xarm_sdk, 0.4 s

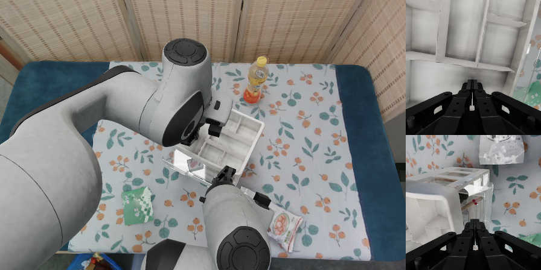R 339 -77 222, 49 4 -87, -79 44 -43, 1. L 480 -25 215, 0 0 -100, -94 35 0, 2. Camera 189 -43 869, 40 -1 -92, -5 -100 -1
right.set_servo_cartesian([339.4, -76.8, 221.6, -153.7, 14.2, -112.0])
right.set_gripper_position(13)
left.set_servo_cartesian([479.9, -24.5, 214.7, 179.8, -0.1, -110.3])
left.set_gripper_position(15)

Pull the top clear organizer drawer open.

right.set_servo_cartesian([343.3, -87.1, 221.7, -152.1, 13.3, -113.8])
right.set_gripper_position(4)
left.set_servo_cartesian([477.9, -27.5, 195.7, 179.7, -0.1, -109.8])
left.set_gripper_position(0)
